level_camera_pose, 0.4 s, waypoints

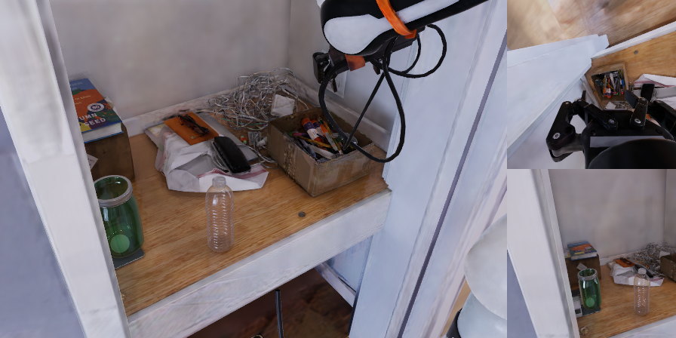R 210 406 837, 29 89 35, -92 36 -15, 88. Camera 756, 0 60 80, 100 0 0
R553601459529589535408536485088

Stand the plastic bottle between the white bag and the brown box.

R515613451510575566404525485088
